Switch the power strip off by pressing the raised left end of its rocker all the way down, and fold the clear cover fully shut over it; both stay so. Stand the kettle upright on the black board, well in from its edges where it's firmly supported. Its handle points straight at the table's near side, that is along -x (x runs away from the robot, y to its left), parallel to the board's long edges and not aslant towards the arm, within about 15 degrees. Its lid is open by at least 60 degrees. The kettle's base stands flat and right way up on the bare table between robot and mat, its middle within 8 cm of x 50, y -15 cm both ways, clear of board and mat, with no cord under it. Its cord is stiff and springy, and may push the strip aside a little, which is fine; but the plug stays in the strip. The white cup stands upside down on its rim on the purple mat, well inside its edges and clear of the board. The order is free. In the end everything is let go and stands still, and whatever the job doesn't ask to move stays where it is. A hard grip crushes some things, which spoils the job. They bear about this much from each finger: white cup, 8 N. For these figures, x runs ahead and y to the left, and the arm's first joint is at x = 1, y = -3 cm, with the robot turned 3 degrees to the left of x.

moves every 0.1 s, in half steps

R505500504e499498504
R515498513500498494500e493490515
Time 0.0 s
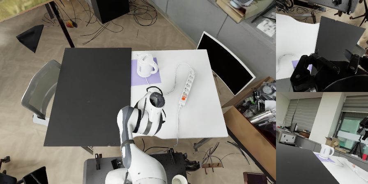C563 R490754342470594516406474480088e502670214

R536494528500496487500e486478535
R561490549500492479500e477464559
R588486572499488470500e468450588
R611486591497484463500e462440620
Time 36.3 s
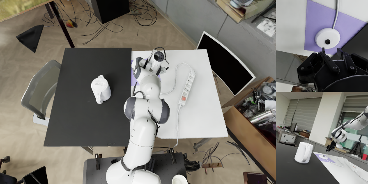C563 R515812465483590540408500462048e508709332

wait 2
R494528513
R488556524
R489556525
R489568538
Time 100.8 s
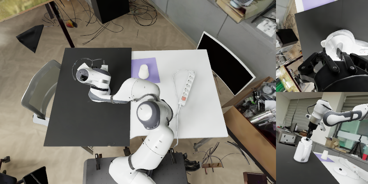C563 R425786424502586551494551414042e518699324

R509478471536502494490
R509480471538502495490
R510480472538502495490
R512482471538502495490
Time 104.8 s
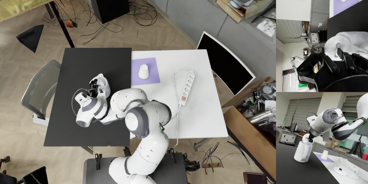C563 R426779410506534594498594466050e509681313

R496480455
R497480453
R500474456
R503472466
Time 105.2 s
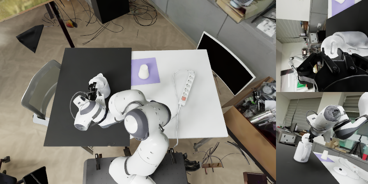C563 R425778404506535593499594465050e508679311

R503470471506500502500
R502470476506500502500
R500472479506500502500
R498472480506500502500
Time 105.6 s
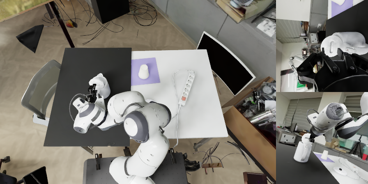C563 R425777400507535593499594465050e508677309

R498472480505498504500
R497472485505498504500
R499474492505498504500
R498478496505500504500
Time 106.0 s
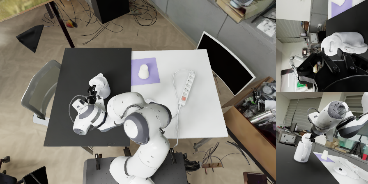C563 R426776398507535594500594465050e508676308

R498480499505500504500
R496480499505500504500
R496478499506498505500
R497480500505498504500
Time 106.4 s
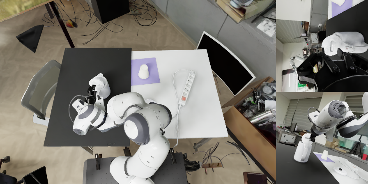C563 R425775398507534594498594466050e508676307

R499486502
R499492502
hold
R496500502
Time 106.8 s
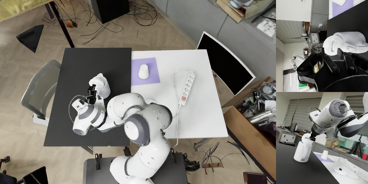C563 R426774398506533594498594467050e508675306

R496500502
hold
hold
hold
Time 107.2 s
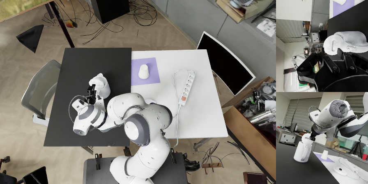C563 R425773398506533594498595467050e508675306

hold
hold
hold
hold
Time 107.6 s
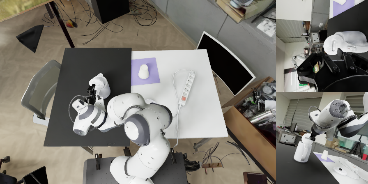C563 R425773398506533594498595468050e508675306

hold
hold
hold
hold
